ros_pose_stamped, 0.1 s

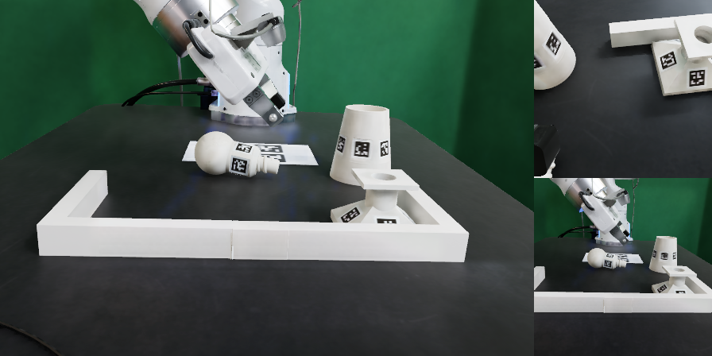R 502 -9 115, 9 68 -73, 99 -14 -1, 79. Camera 1092 -71 212, -95 9 -30, 8 100 5
pose: {position: {x: 0.5025, y: -0.0087, z: 0.1146}, orientation: {x: -0.703, y: -0.608, z: -0.275, w: 0.245}}
gripper: {position: 0.0792}

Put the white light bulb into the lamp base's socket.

pose: {position: {x: 0.4681, y: -0.0306, z: 0.1215}, orientation: {x: -0.706, y: -0.597, z: -0.291, w: 0.246}}
gripper: {position: 0.0798}
